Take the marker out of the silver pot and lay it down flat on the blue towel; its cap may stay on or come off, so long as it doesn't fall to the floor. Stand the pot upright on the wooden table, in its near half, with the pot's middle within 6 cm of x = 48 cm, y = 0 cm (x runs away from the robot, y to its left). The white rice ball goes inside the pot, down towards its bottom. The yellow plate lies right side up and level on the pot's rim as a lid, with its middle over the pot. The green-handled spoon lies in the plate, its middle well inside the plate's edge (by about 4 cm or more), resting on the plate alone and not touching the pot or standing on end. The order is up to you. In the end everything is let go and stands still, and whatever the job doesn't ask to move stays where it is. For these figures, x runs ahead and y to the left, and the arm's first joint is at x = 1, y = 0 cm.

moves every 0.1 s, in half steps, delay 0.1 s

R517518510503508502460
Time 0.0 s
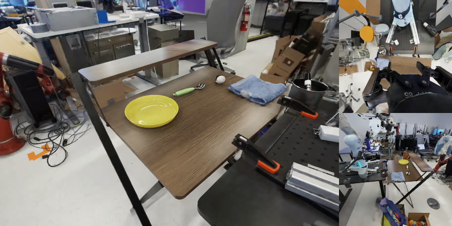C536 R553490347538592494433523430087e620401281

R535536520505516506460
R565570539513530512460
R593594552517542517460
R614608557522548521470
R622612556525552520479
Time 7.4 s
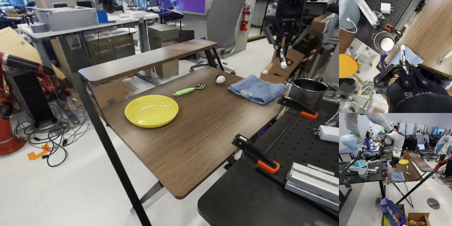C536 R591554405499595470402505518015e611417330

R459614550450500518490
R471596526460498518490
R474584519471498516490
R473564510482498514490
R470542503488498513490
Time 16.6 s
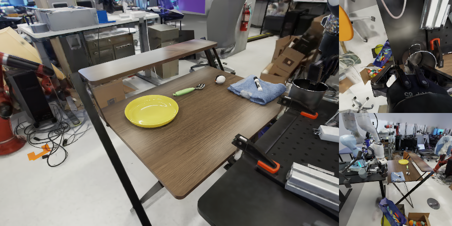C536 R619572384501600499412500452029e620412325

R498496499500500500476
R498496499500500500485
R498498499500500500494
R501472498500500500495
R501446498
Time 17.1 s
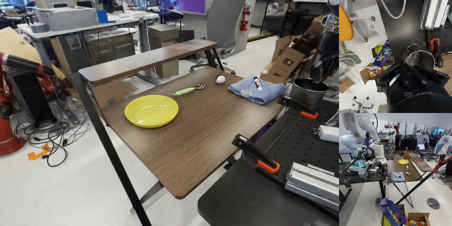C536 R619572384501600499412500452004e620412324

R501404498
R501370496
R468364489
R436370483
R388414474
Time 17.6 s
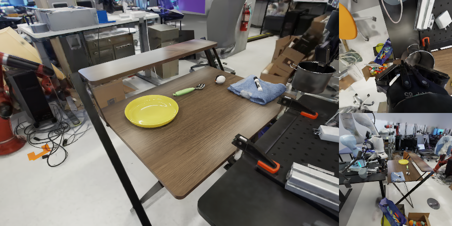C536 R617556385500600500413500451004e620405310

R353456471
R335490470
R329508473
R330516479496504499496
R331522489496504499496
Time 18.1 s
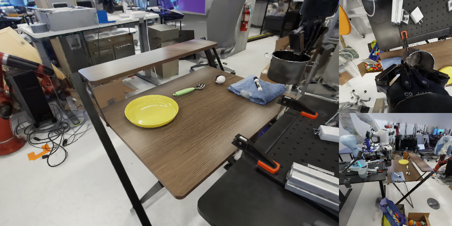C536 R590547380500600501414501450004e616403299

R345544497497506498496
R357566503497506498496
R387600510497504498496
R409624513
R433630514496504499496
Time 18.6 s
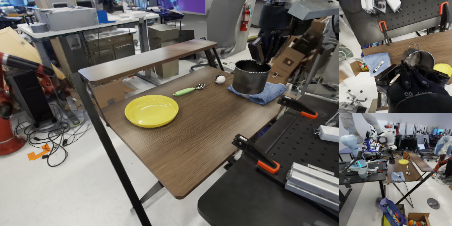C536 R564554375501600501413501450004e610406308

R450626515496506499496
R464606519
R473586520
R480568520
R486558517
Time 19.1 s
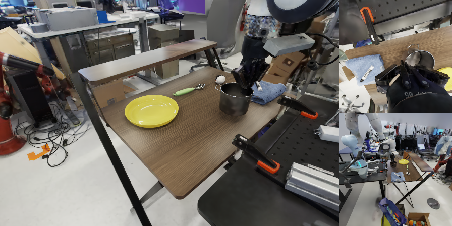C536 R558572375500600499413499451004e602415325

R488548516
R491544513
R491534513
R492526511
R492520511
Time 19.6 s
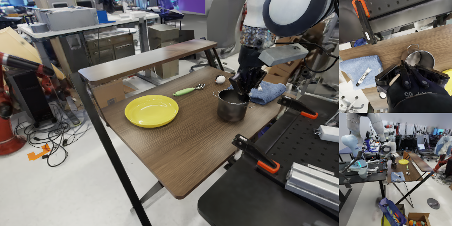C536 R557577376500600499413499451004e600419329

R492518511
R492518511
R493518510
R493516507
R495512504
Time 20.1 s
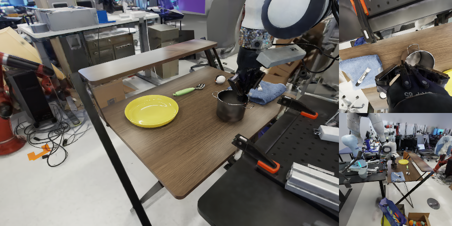C536 R557578377500600499413500452004e599420330

R498508503
hold
hold
hold
hold
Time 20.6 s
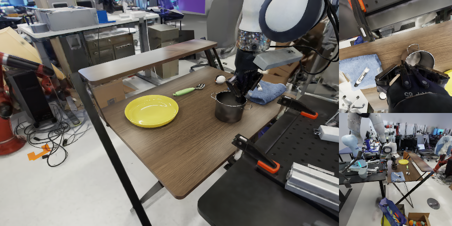C536 R556580377501600499412500452004e598421331

R501498498500500500532
R501498498500500500532
R501498498500498500530
R501496498500498500521
R501468498500500500513
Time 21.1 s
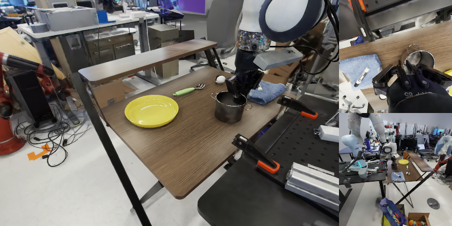C536 R556580378501600499412501452028e598421331

R501438498
R500412534500506500534
R501392567498514499534
R502412614498524499532
R498440646496530499523
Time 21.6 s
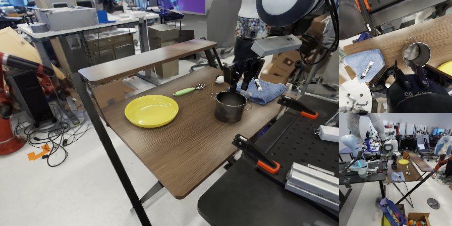C536 R555571385501600502410501457051e600418329

R494474663494534501514
R490500672493538500505
R482534672492540501500
R475556672492540501500
R474568642490534503500
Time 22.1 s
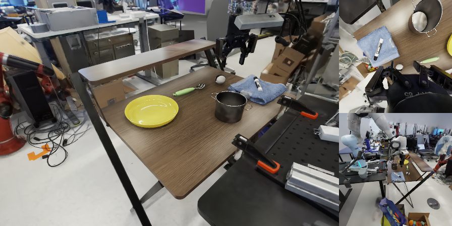C536 R556564415502600503403502477070e601424336

R474572615490530503500
R477554570493520503500
R480530535493512503500
R483510513493506503500
R487496501493504503500
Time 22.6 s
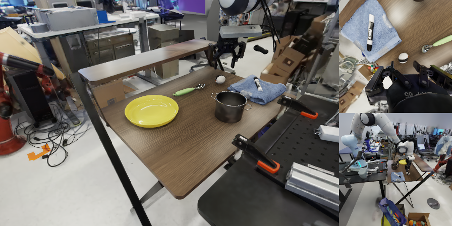C536 R554574433502600502400502491070e597438348

R489492495493502503500
R490492490492502501500
R491496491494502501500
R493498493
R496500495
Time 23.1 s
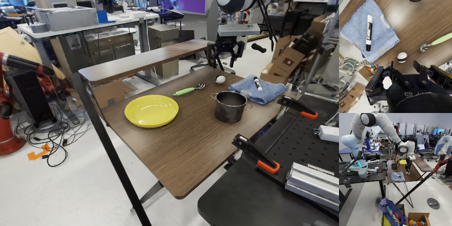C536 R553573433501600500400501493070e597439348

hold
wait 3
R500520500
R500536500
R499536502
R496540505
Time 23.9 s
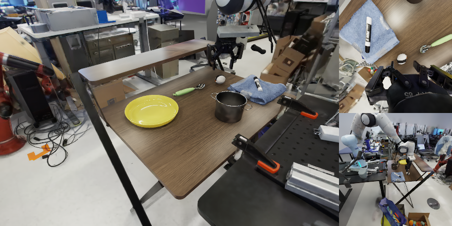C536 R552575432501600499400501493070e596440349

R495538511
R492536514
R494530515
R494528515505498504500
R494524515506498502500
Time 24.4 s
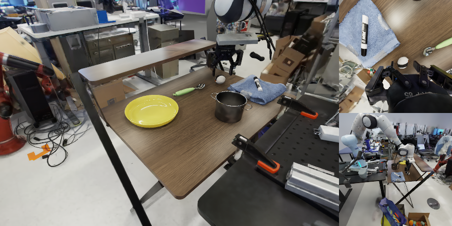C536 R553582431502600497400502493070e596444351

R494524515506498502500
R494524515506498502500
R497524515506498502500
R497518515506498502500
R497512515
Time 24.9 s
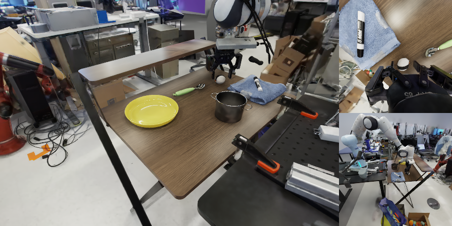C536 R552585431501600497400501493070e595446352

R497508515
R497504515
R499504512
R501504508
R502502504
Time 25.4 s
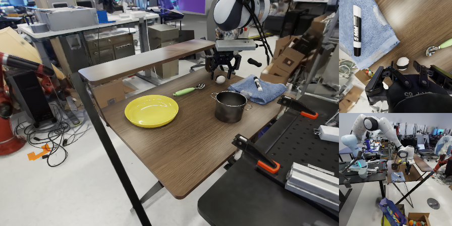C536 R552586432500600499400500492070e595447353

hold
hold
hold
hold
hold
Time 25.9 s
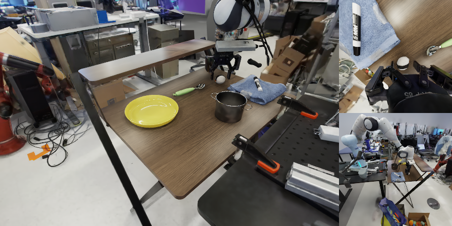C536 R552587433500600499400500492070e595448353

hold
hold
R502500501500500500460
R500500500500500500460
R500498500500502500460
R500498500500502500460
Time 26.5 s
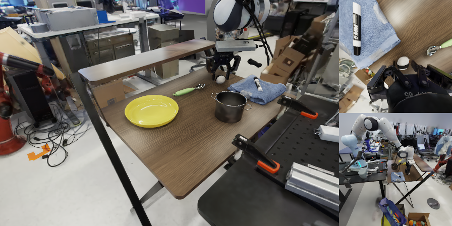C536 R552587433501600500400501492053e595448353

R500498500500502500460
R500498500500502500461
R501472498500502500466
R501444498500502500466
R501396486498502499466
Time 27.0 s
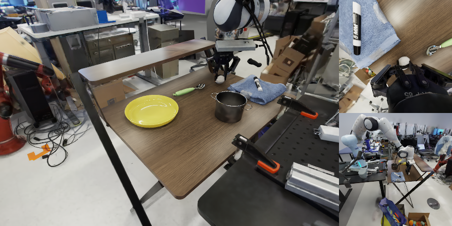C536 R552586433501600500400501492035e595448353

R501354471
R501350417
R499362368494502498490
R497408318494502498490
R500448291494502498490
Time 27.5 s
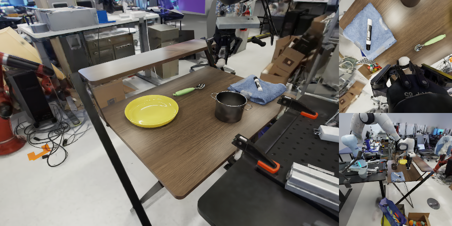C536 R549565429500600502400501491035e597433344

R502474282
R504486286
R506488293
R507484298
R509496327
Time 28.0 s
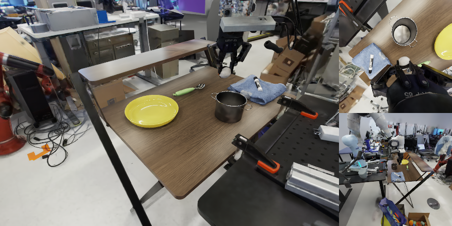C536 R546563394501600499400501491035e597419328

R511510355
R513536406
R514560446
R515570476
R510576493
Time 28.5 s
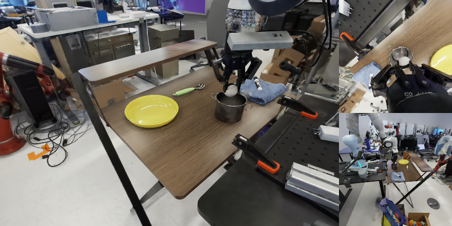C536 R546568373501600500400501491034e597415321

R506576499
R500572500
R496550502
R493530503
R494512505
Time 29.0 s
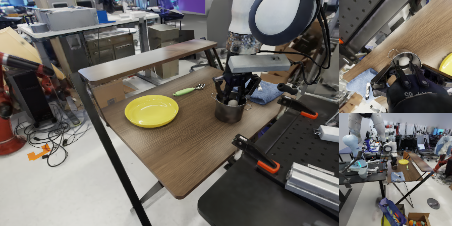C536 R547580371501600499400501492034e592421327

R494502505
R496500505
hold
hold
hold
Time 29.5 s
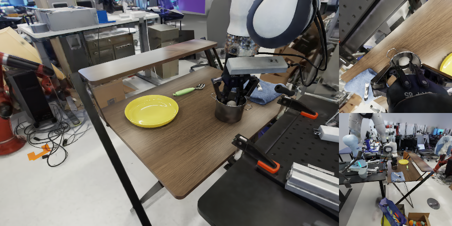C536 R547581372501600500400501492034e591422328

hold
R500502500500500500515
R500500500499500502515
R500500500499500502515
R500498500499500502510
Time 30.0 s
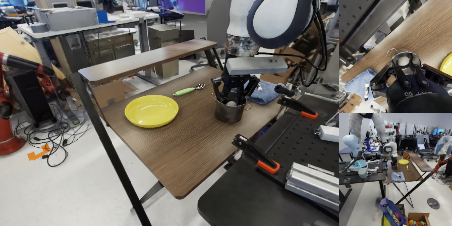C536 R547581372501600500400501492039e591422328

R500472500
R500444500
R481400506498498503479
R466364510496494505479
R425376525493482517482
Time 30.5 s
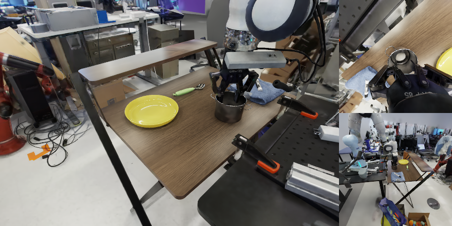C536 R545578373499600500400500493047e593420327

R393404536489472529492
R370450544486464537500
R357486552482460542500
R359538552481458543500
R363576550480458545500
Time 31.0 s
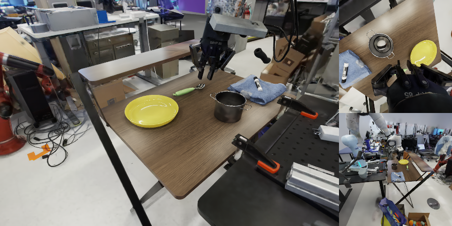C536 R523560382480598496405480476029e598419328

R399598534481464540500
R430604521483470534500
R456572513489482526500
R468534507493490517500
R473504503496494512500
